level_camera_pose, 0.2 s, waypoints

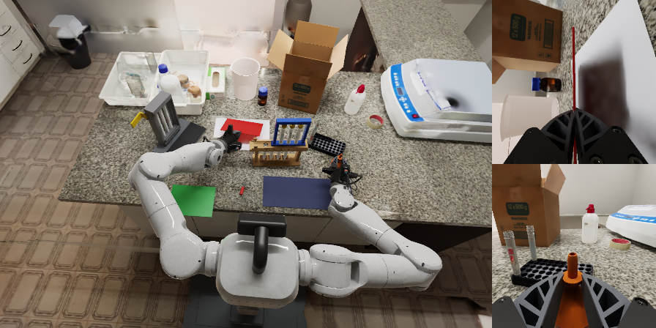R 439 986 658, 21 12 97, 98 0 -21, 17. L -18 1010 830, 50 37 78, -7 92 -39, 3. Camera 1079, 1 84 54, 100 -1 0
R610747415521512597598500479017 L495752457550537578493592461003

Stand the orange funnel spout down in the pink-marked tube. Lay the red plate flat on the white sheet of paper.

R610746415521512597598500479000 L495756457550537578492592462000
